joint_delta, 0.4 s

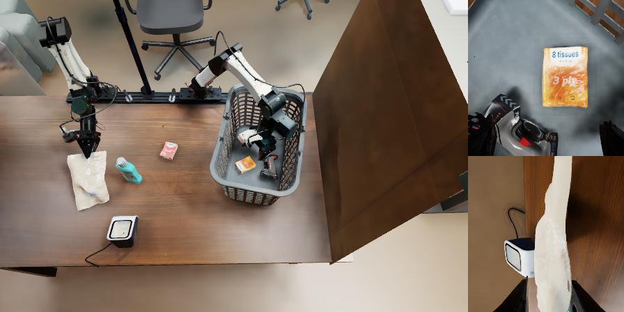R joints 18 84 18 41 14 95, 359 -177 106, 91 3 -42, -42 -3 -91, 28. L joints 43 123 108 -73 24 105, 360 496 138, 32 -27 -91, -86 -49 -16, 75. Camera 919 392 1192, -45 1 -89, 0 100 1

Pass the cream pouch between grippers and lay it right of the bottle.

R506555491480508534513 L489518488496511496501
